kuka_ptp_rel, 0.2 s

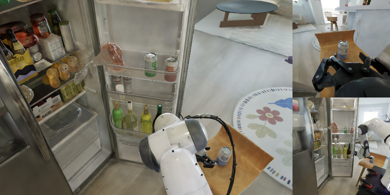R joints -14 58 -29 -110 -82 134 -22, 312 -531 714, -39 -84 -37, -91 41 3, 88. Camera 25 220 1781, 56 -49 -67, -65 -76 0

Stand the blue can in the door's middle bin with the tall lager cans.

PTP_REL {A1 -0.01, A2 -0.02, A3 0.08, A4 0.06, A5 0.20, A6 -0.19, A7 -0.17}
